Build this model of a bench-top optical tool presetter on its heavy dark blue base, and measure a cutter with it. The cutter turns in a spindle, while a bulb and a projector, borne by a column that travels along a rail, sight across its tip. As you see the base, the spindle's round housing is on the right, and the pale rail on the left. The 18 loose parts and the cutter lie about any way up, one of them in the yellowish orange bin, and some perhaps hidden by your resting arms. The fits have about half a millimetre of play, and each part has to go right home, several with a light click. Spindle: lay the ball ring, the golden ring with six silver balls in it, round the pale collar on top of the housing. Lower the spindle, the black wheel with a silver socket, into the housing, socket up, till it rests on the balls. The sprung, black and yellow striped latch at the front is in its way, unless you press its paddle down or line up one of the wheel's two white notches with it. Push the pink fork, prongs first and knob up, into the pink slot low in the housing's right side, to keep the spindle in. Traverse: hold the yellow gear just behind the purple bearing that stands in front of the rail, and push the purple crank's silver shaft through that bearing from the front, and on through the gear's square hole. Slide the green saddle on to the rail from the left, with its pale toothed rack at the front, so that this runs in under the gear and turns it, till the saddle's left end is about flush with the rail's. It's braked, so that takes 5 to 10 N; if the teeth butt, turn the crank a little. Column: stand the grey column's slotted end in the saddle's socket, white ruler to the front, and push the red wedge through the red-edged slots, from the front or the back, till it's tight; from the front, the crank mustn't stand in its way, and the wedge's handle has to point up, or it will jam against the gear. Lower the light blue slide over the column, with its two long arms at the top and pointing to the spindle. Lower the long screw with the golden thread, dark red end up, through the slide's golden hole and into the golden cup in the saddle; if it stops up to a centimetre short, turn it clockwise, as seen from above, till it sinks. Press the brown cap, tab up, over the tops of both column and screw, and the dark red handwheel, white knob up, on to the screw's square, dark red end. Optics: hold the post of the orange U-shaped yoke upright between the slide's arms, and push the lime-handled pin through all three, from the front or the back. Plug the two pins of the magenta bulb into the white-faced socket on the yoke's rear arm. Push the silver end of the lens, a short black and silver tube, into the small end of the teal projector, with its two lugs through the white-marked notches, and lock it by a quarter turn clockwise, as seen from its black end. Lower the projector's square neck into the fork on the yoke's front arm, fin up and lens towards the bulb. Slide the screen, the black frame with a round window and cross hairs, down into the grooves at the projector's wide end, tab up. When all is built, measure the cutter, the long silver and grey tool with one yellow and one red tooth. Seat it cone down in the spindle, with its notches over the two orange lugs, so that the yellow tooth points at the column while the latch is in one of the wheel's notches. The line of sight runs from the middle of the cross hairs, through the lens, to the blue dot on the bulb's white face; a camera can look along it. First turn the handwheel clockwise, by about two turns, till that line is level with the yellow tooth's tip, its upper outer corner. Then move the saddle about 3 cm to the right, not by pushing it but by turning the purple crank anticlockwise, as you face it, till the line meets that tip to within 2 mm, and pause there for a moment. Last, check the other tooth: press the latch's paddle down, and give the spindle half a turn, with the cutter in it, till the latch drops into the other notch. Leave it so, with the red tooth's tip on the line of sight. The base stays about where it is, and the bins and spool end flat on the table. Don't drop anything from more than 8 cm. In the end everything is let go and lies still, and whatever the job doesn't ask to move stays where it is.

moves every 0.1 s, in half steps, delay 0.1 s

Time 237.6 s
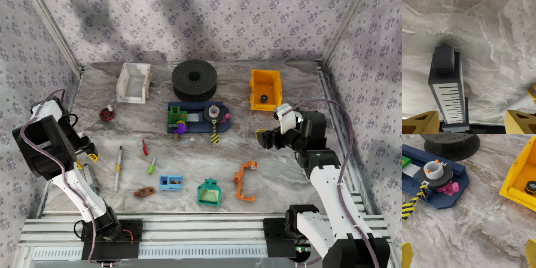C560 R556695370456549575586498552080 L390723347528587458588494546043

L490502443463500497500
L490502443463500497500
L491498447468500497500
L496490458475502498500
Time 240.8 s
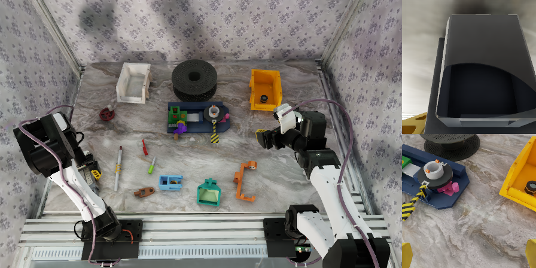C560 R556695370456549575586498552080 L392733333531576443588501548043

L501506502512502501500
L500504504512502501485
L501502502512502501485
L501502502512502501492
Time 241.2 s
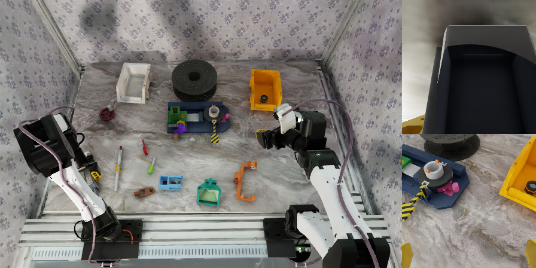C560 R556695370456549575586498552080 L392734333530576443588501548029

L503502501511502499500
L500498504509502500500
L499498507509502500500
L500500504504502500482
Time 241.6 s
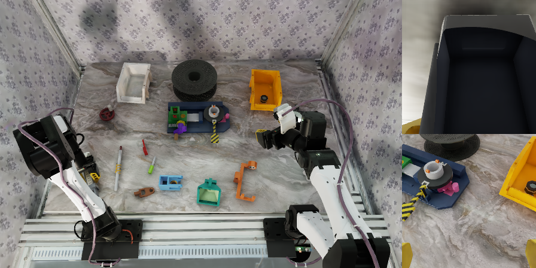C560 R556695370456549575586498552080 L392734333529578445588499547029

L503500501502500499482
L502500499500500500488
L502500499500500500488
L502500499500500500488
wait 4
R477502513499490498500 L502492499
R454504525499480498500 L502484499
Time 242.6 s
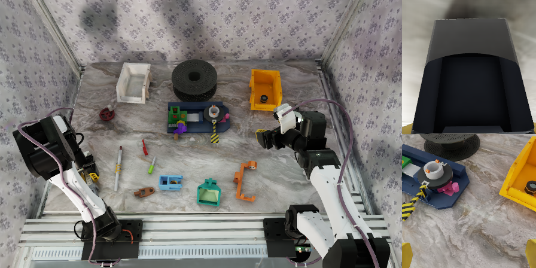C560 R556695370455550575585499552080 L392734333529579446589499547024

R430504539499468498500 L502474499
R419488550507462497500 L501466497
R429476546513466499500 L501464497
R427470547515464500500 L505444496
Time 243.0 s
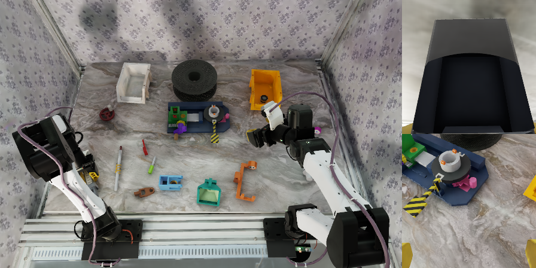C560 R544700376445555563575501566080 L392732333528581449588499547024

R422474546513462500500 L507424497497502497490
R427478542512464501500 L508420499
R424484541512462501500 L526422514507504501490
R420484541511460499500 L546430528516506501490
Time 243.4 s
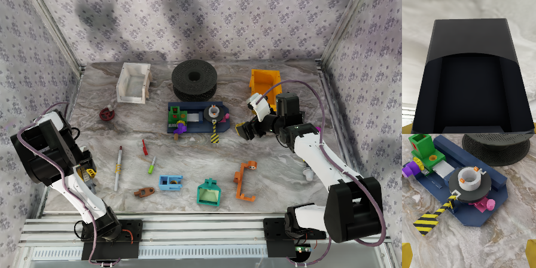C560 R535700382437555555565500576080 L392725335527583452588498547024

R425484538509462500500 L553440533516506501490
R423488537507460501500 L558444541523504503490
R421492534504460500500 L560450545524502504490
R427498527502462499500 L552456542525500506490
